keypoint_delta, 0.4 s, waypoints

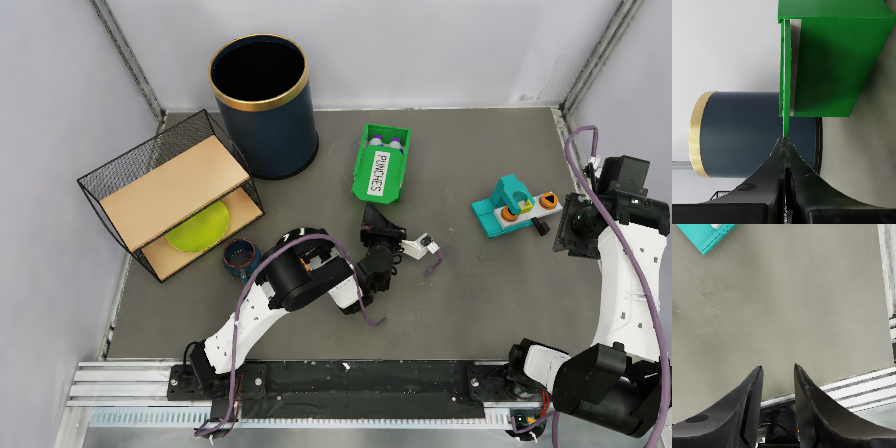R 417 777 376, 14 90 40, 94 1 -34, 26. L 58 884 532, 19 -1 98, 2 100 1, 0. Camera 965, -3 87 48, 100 3 0

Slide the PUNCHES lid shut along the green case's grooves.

R500500500496500501504500498 L502502501500501500500501500
